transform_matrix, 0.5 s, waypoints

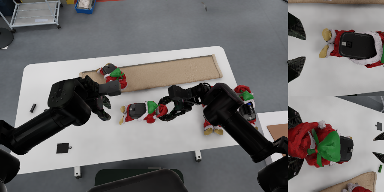R 441 -97 88, -5 65 -76, 100 8 0, 47. L 430 134 123, -4 -26 -96, -99 -8 6, 39. Camera 152 -10 922, 41 -2 -91, -1 -100 1
right matrix: -0.061 0.997 -0.052 0.441 0.760 0.080 0.645 -0.097 0.648 0.000 -0.762 0.088; gripper: 0.047
left matrix: 0.097 -0.994 -0.041 0.430 -0.961 -0.082 -0.265 0.134 0.260 0.065 -0.963 0.123; gripper: 0.039

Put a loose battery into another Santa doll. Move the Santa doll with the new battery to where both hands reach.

right matrix: 0.295 0.920 0.258 0.483 0.695 -0.393 0.602 -0.168 0.655 0.002 -0.756 0.111; gripper: 0.003
left matrix: 0.454 -0.886 0.094 0.413 -0.849 -0.462 -0.255 0.293 0.270 0.036 -0.962 0.110
